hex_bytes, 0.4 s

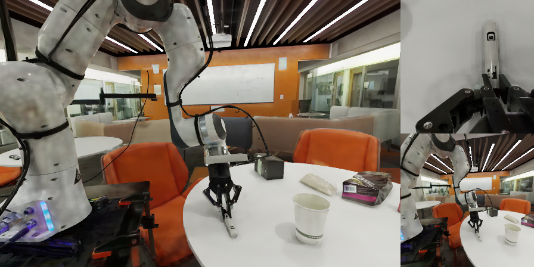R 69 370 568, 9 82 -57, -99 1 -15, 17. Camera 385, -1 18 98, 100 4 0

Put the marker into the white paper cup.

A107755638124C88BAFF2
